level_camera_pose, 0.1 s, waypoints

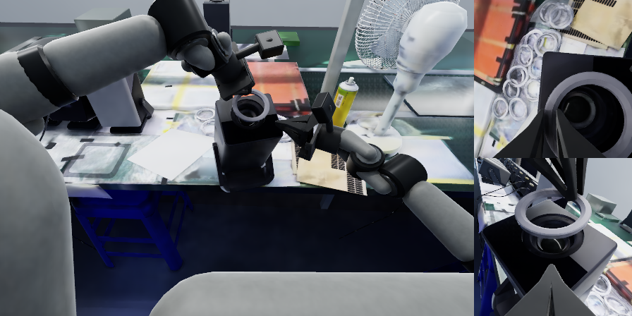R 98 329 429, -86 6 51, 47 -31 83, 0. L 20 271 483, 41 75 52, 31 42 -85, 11. Base. Camera 585, 0 72 70, 100 0 0
R525582357414506551547469583000 L505568371541575552531542415011 B500500500

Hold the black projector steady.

R524584358414504550547469583000 L505569371541575552531542415000
